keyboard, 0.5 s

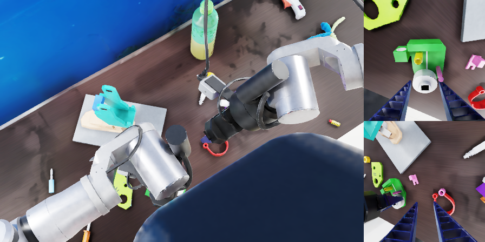R 61 795 205, -48 87 -4, 68 40 61, 31. L -17 851 95, 7 100 -3, 31 1 95, 53. Camera 878, 0 96 29, 100 0 0

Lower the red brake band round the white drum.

R> x1 L> a13 r42 w1 k2 e1 l5 x2
